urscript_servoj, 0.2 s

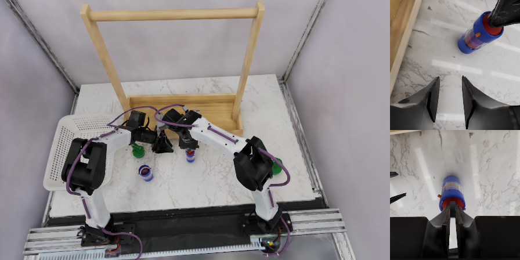R joints 44 117 100 -64 18 53, 309 -29 102, 32 -8 -94, -17 -98 3, 7. L joints -18 114 67 -15 58 37, 340 59 56, -2 -89 -46, -93 -15 33, 30. Camera -105 -36 965, 50 -2 -87, -6 -100 -1
servoj([0.7704, 2.0397, 1.7508, -1.1102, 0.3115, 0.9284]) # right
rq_move(234) # right
servoj([-0.3067, 1.9846, 1.1628, -0.2559, 1.0202, 0.6382]) # left
rq_move(166) # left

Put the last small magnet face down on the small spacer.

servoj([0.7922, 2.0050, 1.6674, -1.0304, 0.3616, 0.9408]) # right
rq_move(255) # right
rq_move(164) # left
